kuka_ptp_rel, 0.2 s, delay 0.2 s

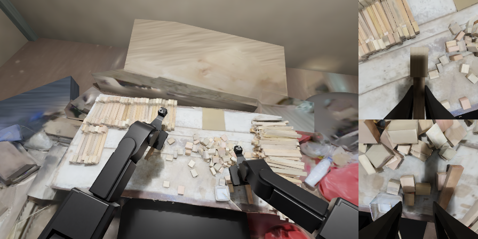R joints -2 32 51 -89 -40 -35 61, 342 -213 71, 1 0 -100, 12 -99 0, 44. L joints 2 -9 -22 92 9 -4 -69, 476 111 169, 33 -15 -93, -44 -90 -1, 15. Torso joints 140. Base. Camera 217 28 756, 51 0 -86, 1 -100 1

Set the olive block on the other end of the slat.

R: GRIP(43.8)
L: PTP_REL {A1 -0.19, A2 -0.21, A3 0.38, A4 -0.60, A5 0.38, A6 -0.07, A7 -0.43}
L: GRIP(0.0)
